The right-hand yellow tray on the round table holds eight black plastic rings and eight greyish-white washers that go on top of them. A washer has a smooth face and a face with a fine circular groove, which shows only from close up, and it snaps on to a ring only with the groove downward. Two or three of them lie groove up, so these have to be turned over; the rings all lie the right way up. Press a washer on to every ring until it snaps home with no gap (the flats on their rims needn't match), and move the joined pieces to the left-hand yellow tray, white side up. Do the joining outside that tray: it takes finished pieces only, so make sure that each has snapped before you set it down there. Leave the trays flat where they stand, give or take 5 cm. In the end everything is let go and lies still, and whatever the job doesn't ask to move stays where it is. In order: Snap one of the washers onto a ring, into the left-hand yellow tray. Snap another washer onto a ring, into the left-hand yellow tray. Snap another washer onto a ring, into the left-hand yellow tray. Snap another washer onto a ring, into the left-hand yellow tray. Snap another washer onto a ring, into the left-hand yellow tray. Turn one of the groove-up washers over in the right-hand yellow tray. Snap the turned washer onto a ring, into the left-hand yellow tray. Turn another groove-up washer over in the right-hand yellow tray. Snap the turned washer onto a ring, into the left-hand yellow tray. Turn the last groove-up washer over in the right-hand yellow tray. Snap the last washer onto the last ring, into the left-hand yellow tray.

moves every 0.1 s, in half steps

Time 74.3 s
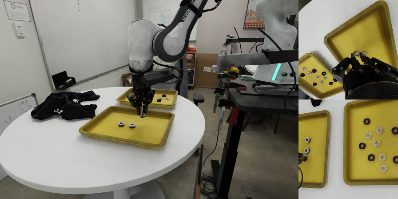C521 R493574395500600500427500431023e578431409

R501538464
R498540470
R496538473
R495532475
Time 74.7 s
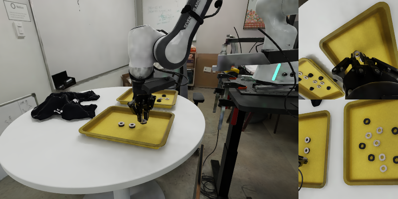C521 R493579391501600500427501431023e578435407

R495524479
R495522484
R496520486
R497520489
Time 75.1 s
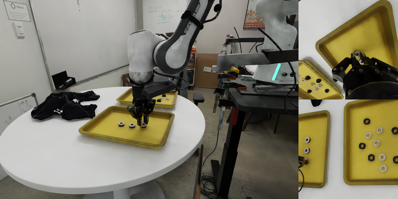C521 R493582390501600500428501431023e577438406

R498522490
R498520490
R498514490
R498510490
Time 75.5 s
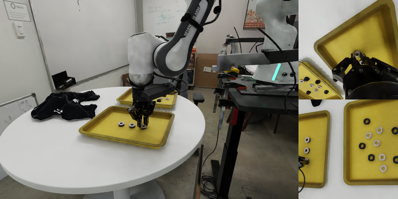C521 R493584390501600500427501431023e576439406

R498510490
R498510490
R498510490
R500510491
R500510491
R502510492
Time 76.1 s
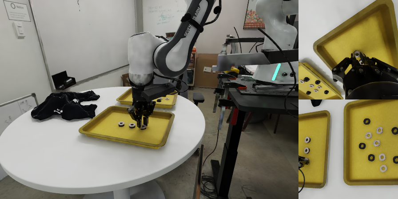C521 R493584389500600500427501432023e576440406

R501508494500500500516
R501508494500500500516
R501506494500500500516
R501502494500500500508
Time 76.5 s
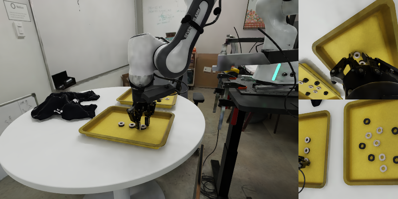C521 R493585389501600500427501431039e576440406

R502480501500496500500
R502458505499490502500
R512430533500484500500
R526406562500476500500
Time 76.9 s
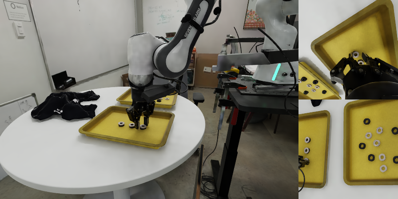C521 R492583389499600500430500429039e577439406

R543404586499476497500
R555410602499476497500
R564422602499478497500
R569436600499478497500
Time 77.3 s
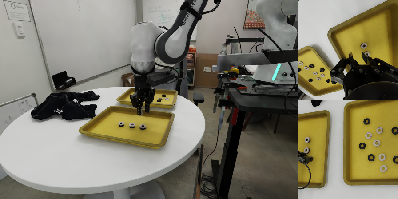C521 R494574402499600501437500422039e578429412

R572446595499478497500
R570452589499478497500
R567456590496478498500
R567458590496478498500
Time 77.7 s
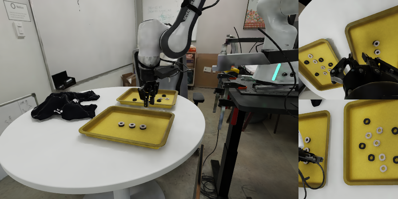C521 R500571416500600501444501417039e580422418

R565460591496478498500
R565464591498478499500
R563466590498476499500
R562468587498478499500
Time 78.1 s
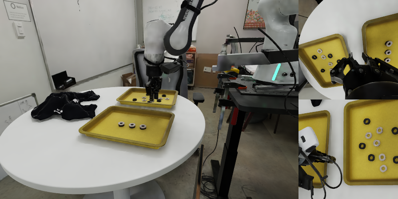C521 R506570430500600501452501412039e580418426

R562472587496478498500
R560474587496478500500
R559476586497478501500
R558480587497478501500
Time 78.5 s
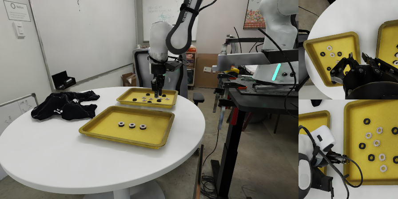C521 R511571442500600501458501409039e581416433

R559484586497478501500
R558486583497478501500
R557492585497480501500
R554494581498480499500
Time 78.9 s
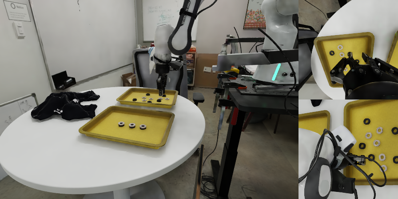C521 R518573457500600501467501406039e581415442

R551496575498482499500
R540494553499486502500
R534500543499490502500
R530506534499492502500
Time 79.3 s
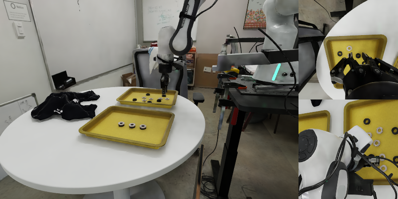C521 R522574466500600500471501404039e581416448

R527510530500494500500
R525510529
R523508526
R518504521
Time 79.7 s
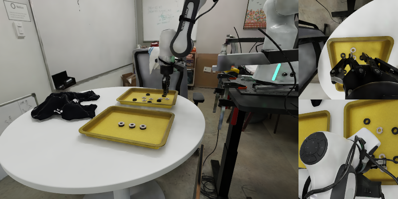C521 R524577469501600501472501404039e581417450

R514504516
R511506513
R510508510
R510510512
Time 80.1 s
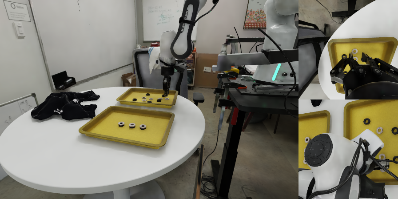C521 R526579471501600501472501404039e580418452

R508506511
R504502509
R502496508
R501494507
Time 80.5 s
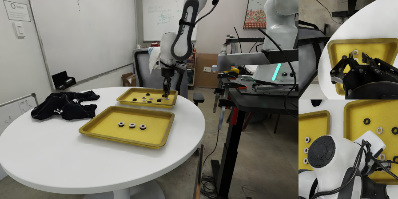C521 R526581471501600501472501404039e579420452

R501492507
R502492508
R503492506
R504492505
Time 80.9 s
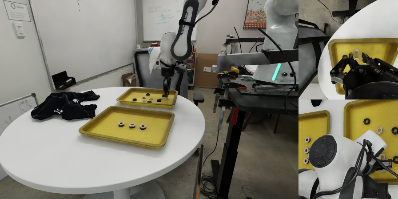C521 R526581472501600501473501404039e580420453

R504492502
R503492499
R502492496
R502492496
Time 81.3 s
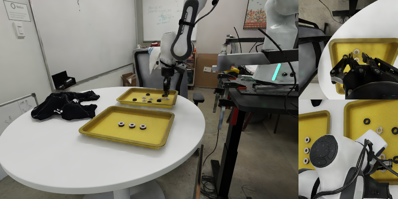C521 R526580472500600500474500403039e580419453

R504494497
R505496498
R507498499
R507498499
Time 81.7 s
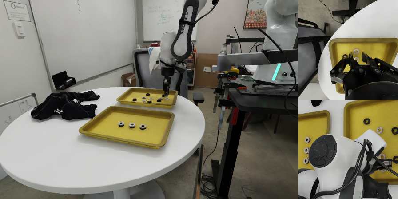C521 R526580472500600500474500403039e580419453

R505498498
hold
hold
hold
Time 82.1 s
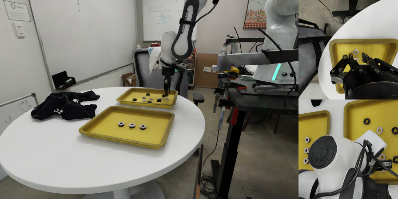C521 R526580472500600500474500403039e580419453

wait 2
R497512501
R495520502
R494522503499500502500
R495528502
R495532502
R492532502
R492534502
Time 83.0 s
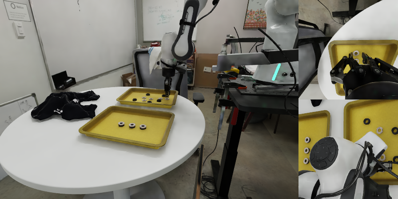C521 R527581472501600500474500403039e580419454

R494534503
R492532502
R491530504
R491528504
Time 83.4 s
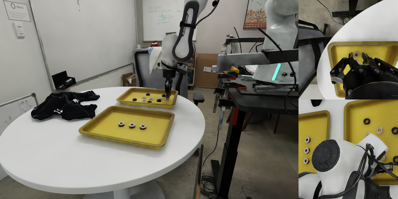C521 R528583471501600500474500404039e579421454

R488526505
R488524505
R486522504
R486522504
R486522504
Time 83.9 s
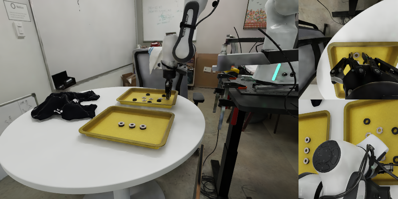C521 R528583471501600500474500404039e579421454

R486522506
R488520505
R491516504
R494508503
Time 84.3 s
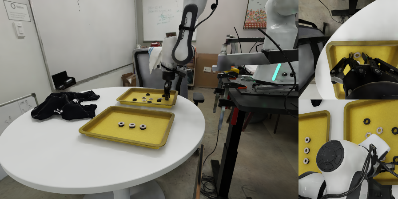C521 R527586472500600500474500403039e578423455

R496502500
R496502500
R496502500501500498462
R497502501499500497462
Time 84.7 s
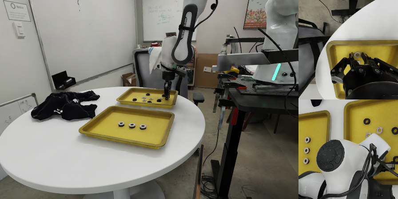C521 R527585473499600500474500404031e578423455

R499502497499500497465
R500500500500500500500
hold
hold
R500500500500500500514
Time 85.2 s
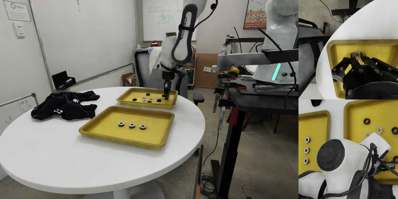C521 R527585473499600500474500404025e578423455

R498482499500500500476
R496466498500500500476
R476440481499500497470
R460418465499500497476
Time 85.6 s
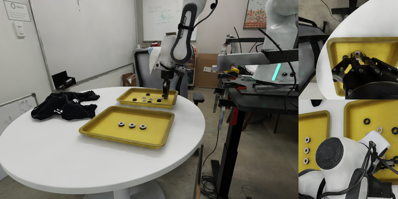C521 R524583473498600500474500403025e578423455

R454426455498500495476
R461444454498502495476
R476466464501504494490
R488482476501504494490
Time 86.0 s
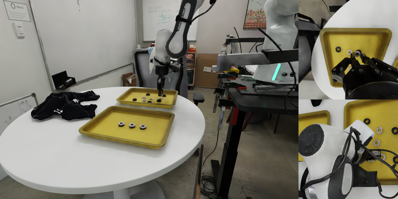C521 R516577466497600499476499403025e579420451

R495490484502506492490
R497492489502506492490
R499498493501506494490
R499504493501504494490
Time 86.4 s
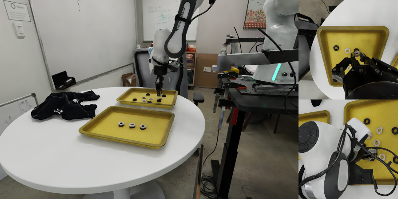C521 R514577465497600499476499403025e579420449

R501510494501504494490
R502512492501504494490
R504506493501504494490
R504500493501504494490
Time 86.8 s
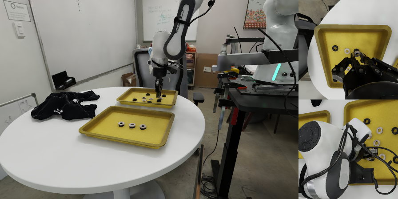C521 R513579464498600499476499403025e577422449

R506496494501506494490
R506492494501506494490
R507492495501506494490
R509492496501504494490
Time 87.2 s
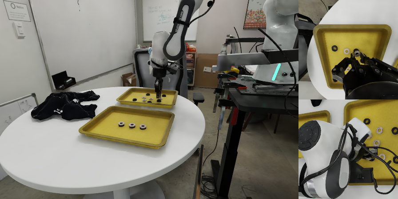C521 R513580464499600499475499403025e577422449

R508492498
R505492498
R504492500
R504492500
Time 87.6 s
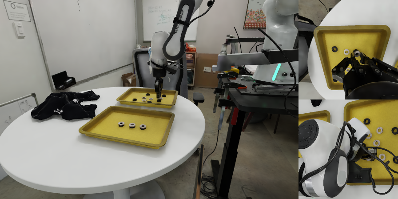C521 R513580464501600500474500403025e577422447

R502492501
R503492499
R503494499
R503496499
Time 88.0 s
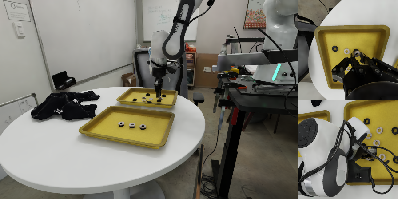C521 R513579464501600500474500403025e577422447

R505498498
R505500498
R505500498
R504500500
hold
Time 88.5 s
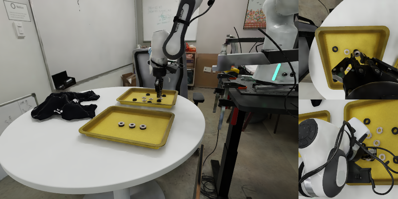C521 R514579464501600500474500403025e577422447

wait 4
R496506500
R492512502
R490514502
R490516502
R490518502
R490518502
R490518502
R490518502
R490518502
R490516502
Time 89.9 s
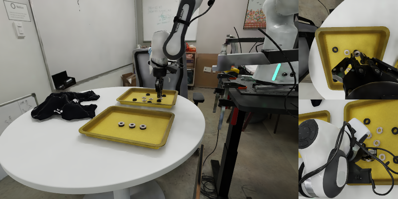C521 R514579464501600500474500403025e577422447

R489512503
R490508502
R492504502
R495500502
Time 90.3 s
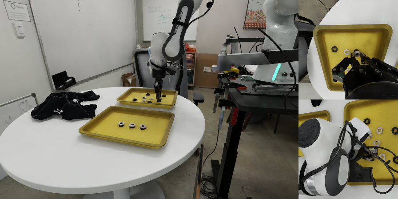C521 R513581464501600500474500404025e576424448

hold
hold
hold
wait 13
R501502498501500503490
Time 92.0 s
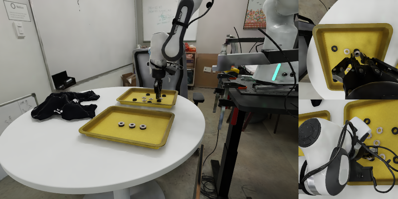C521 R513581464500600500474500403025e576424448

R500506500
R498510499
R498516499
R497520501
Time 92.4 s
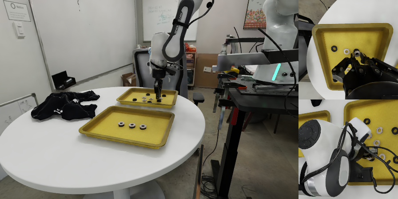C521 R513581464500600500474500403025e576424448

R497526501
R496530503
R495532502
R492532502
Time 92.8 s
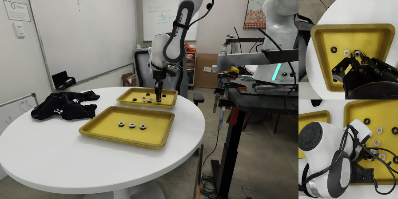C521 R513583464500600500474500403025e576425448

R490534502
R490536502
R487536502
R487542502
R487548502
R487554502
R487558502
R487564502
R500500500
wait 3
R501486498
R499472497
